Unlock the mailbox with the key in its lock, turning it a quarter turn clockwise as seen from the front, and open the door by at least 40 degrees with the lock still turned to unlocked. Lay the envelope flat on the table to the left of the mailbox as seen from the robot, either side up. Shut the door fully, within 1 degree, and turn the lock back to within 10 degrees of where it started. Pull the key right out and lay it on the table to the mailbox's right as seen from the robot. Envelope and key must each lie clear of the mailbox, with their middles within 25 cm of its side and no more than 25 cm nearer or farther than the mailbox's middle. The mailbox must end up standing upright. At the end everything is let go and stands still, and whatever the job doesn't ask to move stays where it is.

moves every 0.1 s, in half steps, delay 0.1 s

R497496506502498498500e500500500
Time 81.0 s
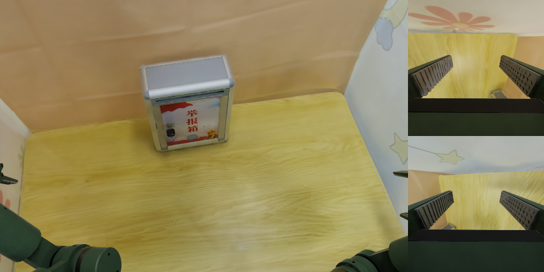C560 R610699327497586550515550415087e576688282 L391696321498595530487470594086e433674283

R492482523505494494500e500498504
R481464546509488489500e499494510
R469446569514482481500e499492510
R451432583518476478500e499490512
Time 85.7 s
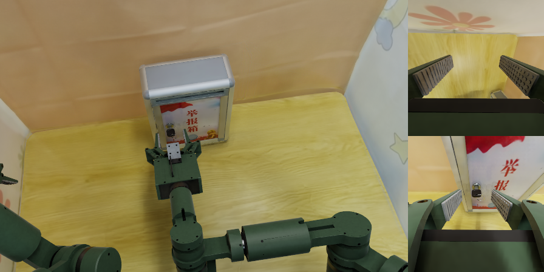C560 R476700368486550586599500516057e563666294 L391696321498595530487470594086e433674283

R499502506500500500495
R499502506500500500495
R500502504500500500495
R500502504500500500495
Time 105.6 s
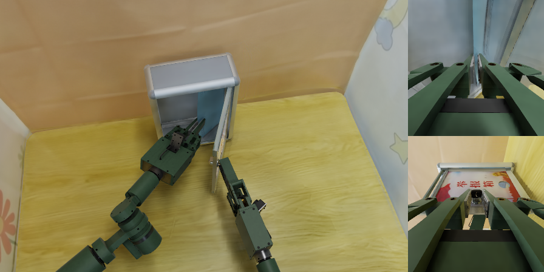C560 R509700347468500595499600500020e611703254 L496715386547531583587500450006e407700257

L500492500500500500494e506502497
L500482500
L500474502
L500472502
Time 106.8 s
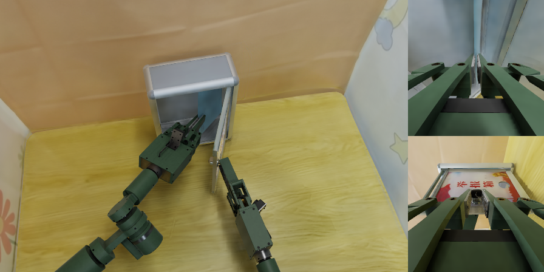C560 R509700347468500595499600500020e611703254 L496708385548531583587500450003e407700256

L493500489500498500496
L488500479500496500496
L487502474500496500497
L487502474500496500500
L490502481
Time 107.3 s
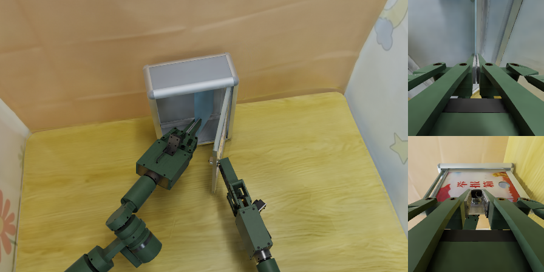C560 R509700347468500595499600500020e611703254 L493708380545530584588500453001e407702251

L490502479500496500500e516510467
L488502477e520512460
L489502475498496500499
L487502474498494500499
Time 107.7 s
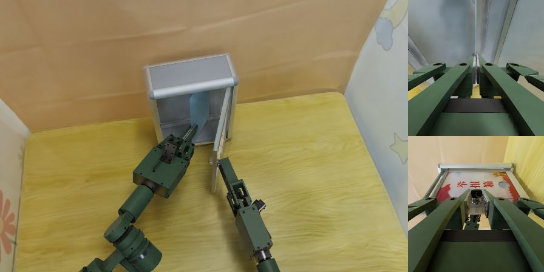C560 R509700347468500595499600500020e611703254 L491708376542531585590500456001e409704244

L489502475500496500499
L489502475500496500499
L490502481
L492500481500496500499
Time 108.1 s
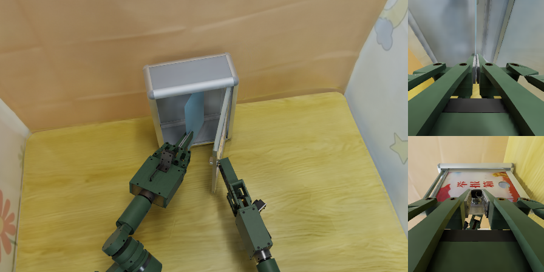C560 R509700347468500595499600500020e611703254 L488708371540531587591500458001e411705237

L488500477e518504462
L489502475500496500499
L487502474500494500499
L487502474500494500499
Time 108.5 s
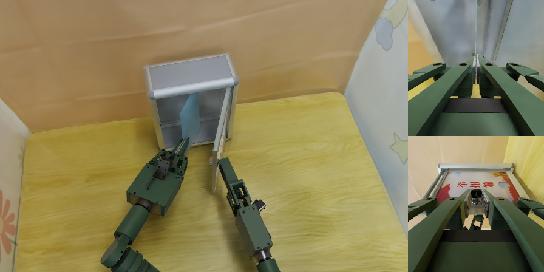C560 R509700347468500595499600500020e611703254 L485708366536530588592500462001e413706230

L487502474
L490502479500496500499
L490500479500494502499
L489500475500494500499
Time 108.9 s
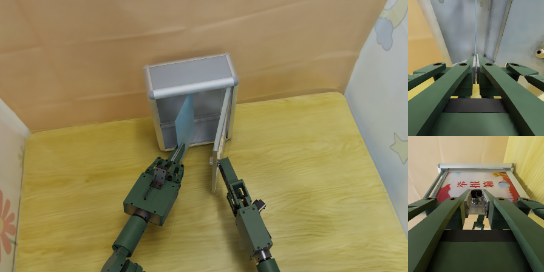C560 R509700347468500595499600500020e611703254 L483708361533530589594500466001e415706223

L487500474500494500499
L487502474498494500499
L489500475498494500499e527492455
L489500475500494500499e529490451
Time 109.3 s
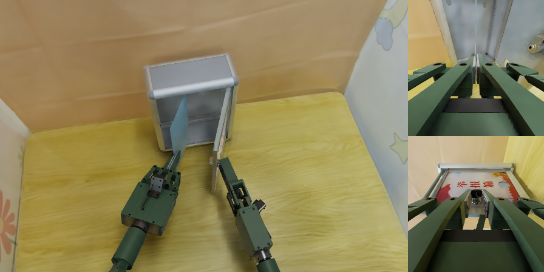C560 R509700347468500595499600500020e611703254 L480707356529531591595500470001e418705216

L487502474500494500499
L490502483
R498500500 L490500485500496498499
R496500500 L486500480498492498499e528486459
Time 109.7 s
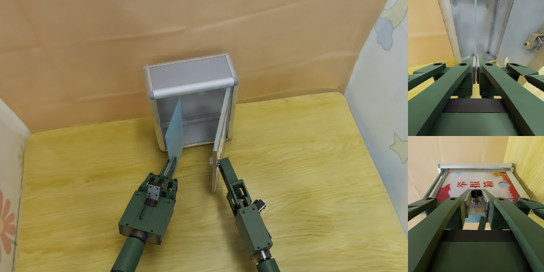C560 R509700347468500595499600500020e611703254 L477707352525530592596499474001e422704207

R496500500 L482502476498490498499e535482453
R496502500 L482500476498492496499
R496502500 L482500476498492496499
R494502501 L482498478498490496499
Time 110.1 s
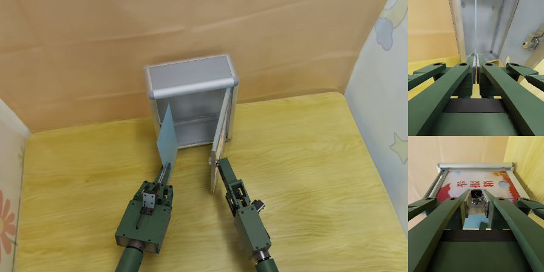C560 R508700347468500595499600500020e611703254 L473707347520530593598496480001e427701200

R496502502 L488500483498494496499
R492500501500496500500 L485500488497494492499
R486502501 L477500490497490488499e525480470
R486502503500496500500 L473498489498490484499e528478467
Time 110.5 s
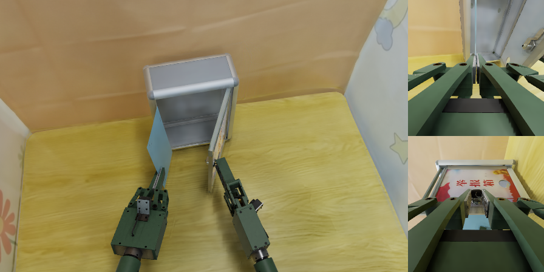C560 R507701347466500594499600500020e610703255 L470706344516530594599489486001e430698194

R486500503 L473502487496492483499
R486500503500496500500 L475500491496492483499
R484502502 L473498493496490483499
R483502504500496500500 L472498495496490481499
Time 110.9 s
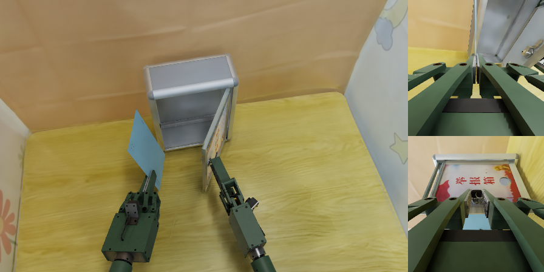C560 R503700348464499593499600500020e610703256 L464706342514531594597476494001e433695189

R488500503 L480500496496494485499
R487500505500496498500 L478498498496494485499
R483502506500494498500 L474496499498492482499
R483502506 L472498499496492479499
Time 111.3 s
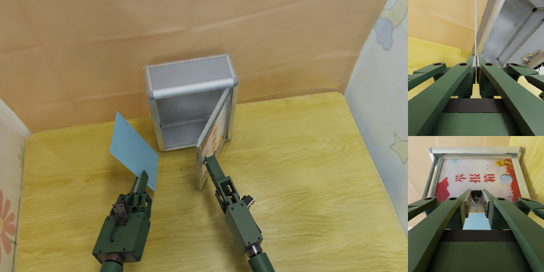C560 R500700349460499592500600500020e609703258 L459705342513532594593463500001e434694188

R490502503500498500500 L482500498497494488499
R487500505500496500500 L484498500497494486499e509494495
R483500506500494500500 L476502499496492479499
R483502506 L474500501496492477499
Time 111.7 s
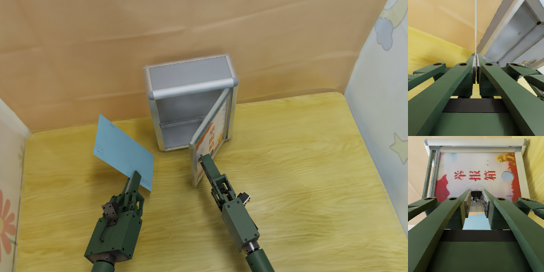C560 R497700350458499591500600500020e608702260 L454705342512533594587451506001e434693187

R483502508500494500500 L474502503496490477499
R481500510498494500500 L471500505497490476499
R485500510500496500500 L476502503496492479499
R483502510500494500500 L479502508496490477499
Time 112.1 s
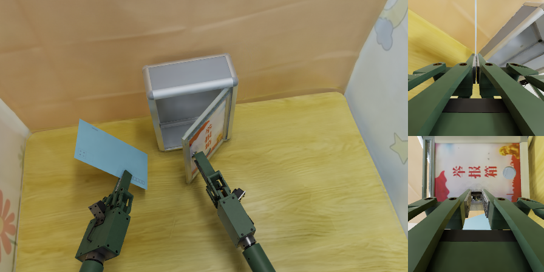C560 R493700352455499589499600500021e608702263 L449706343511533594577437513001e435693187

R479502512500494500500 L477504510497488472499
R485500510 L481502508498492480499
R485500510500496500500 L483504510498492480499
R480502514500492500500 L480506514497488474499
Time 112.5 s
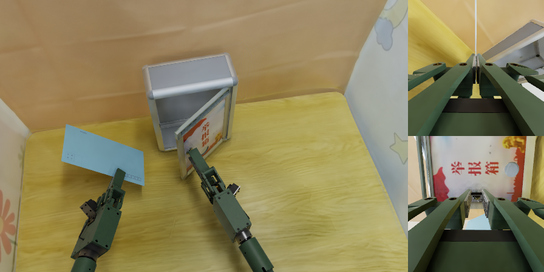C560 R490700354451499587499600500021e607701266 L445706345511533594562424520001e437693189

R487502511 L485506508498492482499
R489502511500496498500 L487506511498492480499e495508512
R482502514498494500500 L482510516497490472499e496508516
R489500513 L487506513498492482499
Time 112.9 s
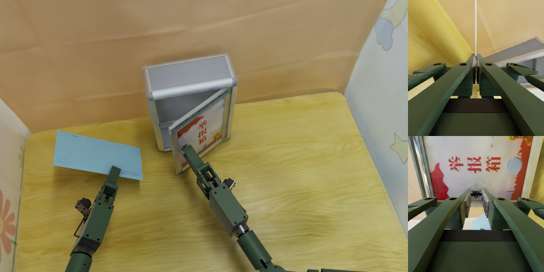C560 R486700357447500585500600500021e607700270 L441708347510534594545415526001e438694191

R491500513500496500500 L490508515500492482499
R486502515500494498500 L490512519499490476499e504506517
R489502513 L490510517498492480499
R488502515500496500500 L492510517498492480499
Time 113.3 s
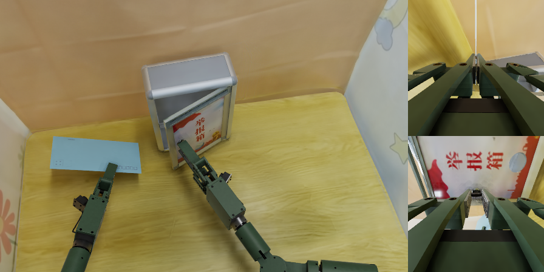C560 R484700359445500583500600500021e606698273 L439710351509533594530409529001e440694194

R484502516500494500500 L492514519499490476499
R488500515 L492510517500492482499
R490502515500494500500 L492512515500492484499
R488502517500492500500 L490516519498490480499e496508516
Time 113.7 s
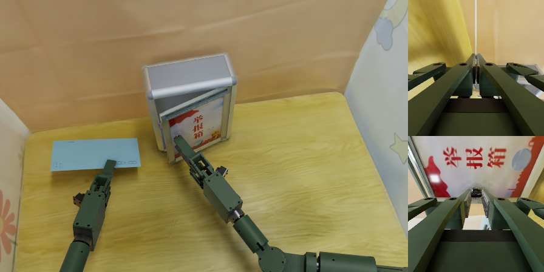C560 R481700363441500581500600500021e606697277 L438713354508532594513406531001e442695198

R490502515 L492514515498492482499e489510513
R492500515500496500500 L495514514499494486499
R490500517 L492520515499494486499
R492500517500496500500 L492520515499494486499
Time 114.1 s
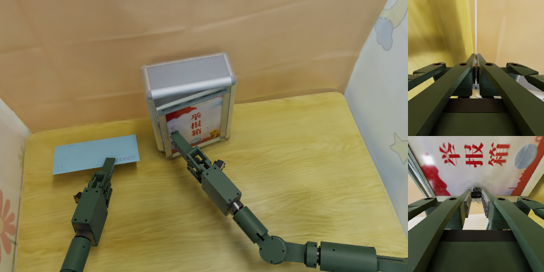C560 R479700366438500579500600501021e606695281 L436717358507532594499405533001e442695200

R493500513 L495522512499496490499
R495500510500498500500 L497524510499498494499
R495500508500496500500 L497526510e483508506
R497500510 L497526508500498496499e483508504
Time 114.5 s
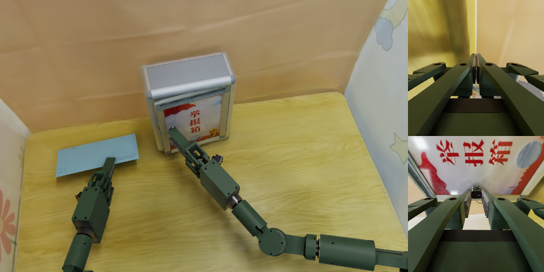C560 R477700368436500577500600500021e606694283 L435722360507533594492406533001e441696203

R497500510 L497526506
R497500508500498500500 L499528506
R497500506 L499522506
L500512502494500499514
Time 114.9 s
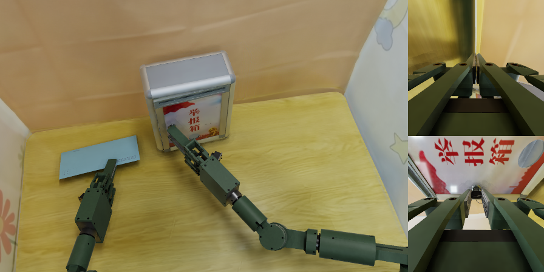C560 R477700370435500576500600500021e606693285 L435727361507532594491406533001e439697204

L500508500488500499512
L500506496478500496519
L501502492473500493511e482516536
L503496486473500491511e480516540
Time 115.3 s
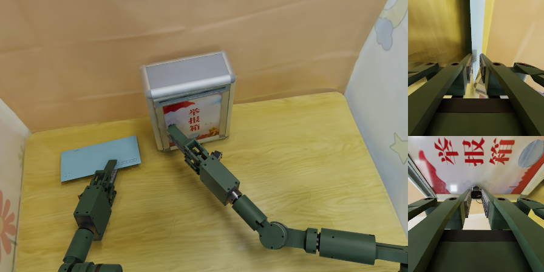C560 R477700370435500576500600500021e606693285 L435729360508547588487413548019e439698209

L506496483475500493506
L505496490484500496500
L503496492492500497500e485508512
L503498486494500497500e479508504
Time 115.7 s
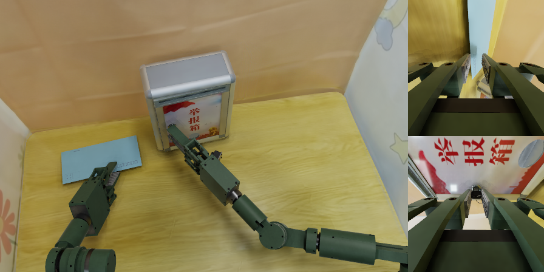C560 R477700370435500576500600500021e606693285 L436729357510558581483421559023e438700214

L505498486494502499500
L505500486
L503498492498500500500
L503500492e486504499
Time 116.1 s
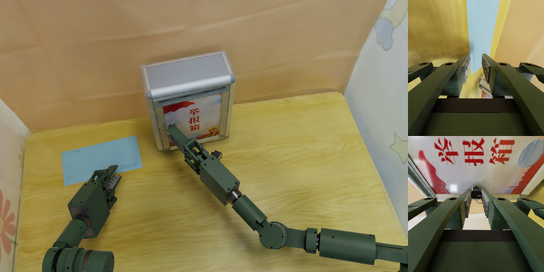C560 R477700370435500576500600500021e606693285 L437729354511561579483423562023e436701214

L503498492e483506494
L501498490
L503500490
L503500492
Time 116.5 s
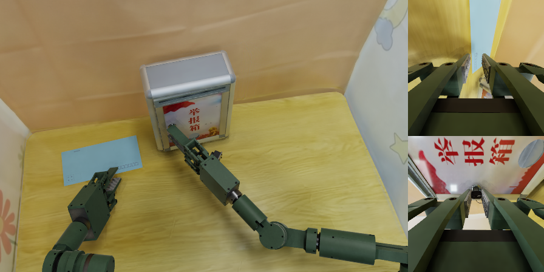C560 R477700370435500576500600500021e606693285 L437729353511561579483423562023e434701213

L503500492
L503500492
L501498494e488504499
L500498496e486504501
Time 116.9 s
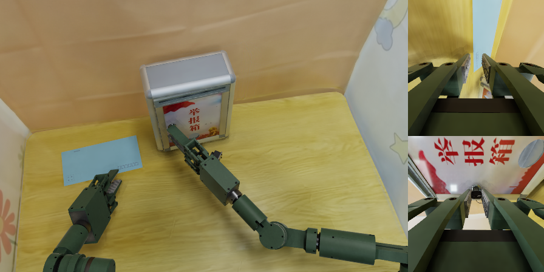C560 R477700370435500576500600500021e606693285 L437729351511561579483423562023e434701212

L500498496
L502498496
L502498496
L500498496
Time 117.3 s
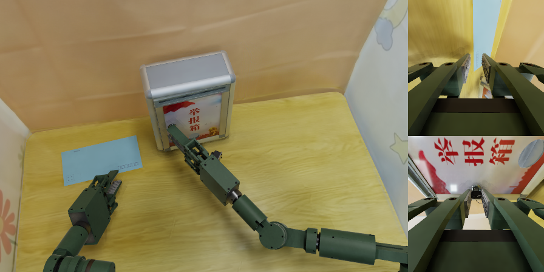C560 R477700370435500576500600500021e606693285 L438728350511561579483423562023e433701211

L501498494
L503498494
L502498496
L500498496
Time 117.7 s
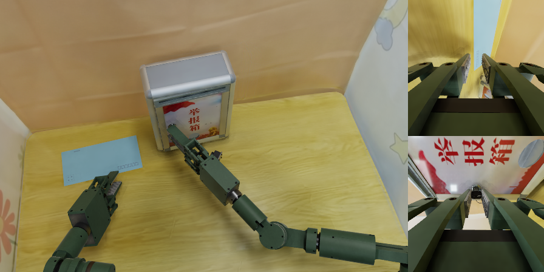C560 R477700370435500576500600500021e606693285 L438727350511561579483423562023e433701210

L500498496
L502498496
hold
Le492504503
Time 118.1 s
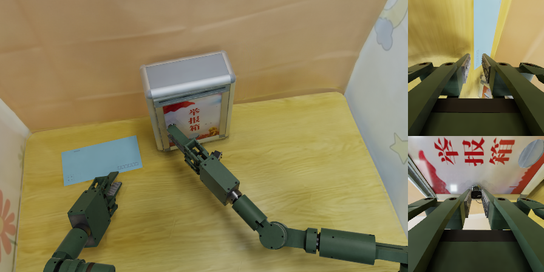C560 R477700370435500576500600500021e606693285 L438727349511561579483423562023e433701210

Le490504503
hold
hold
hold
